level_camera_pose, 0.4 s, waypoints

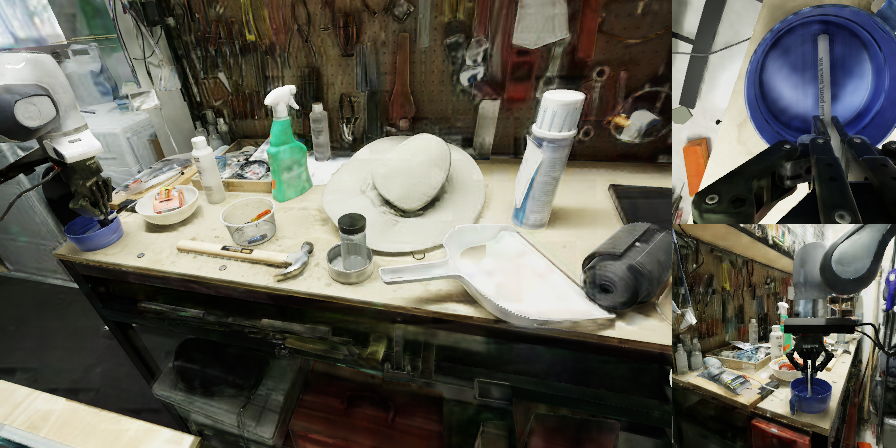R -555 392 640, -5 100 -1, -10 1 100, 8. Camera 438, -4 57 82, 100 8 0
R361598410495600499490501600008

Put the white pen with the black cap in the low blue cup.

R361598409496600499490500599000
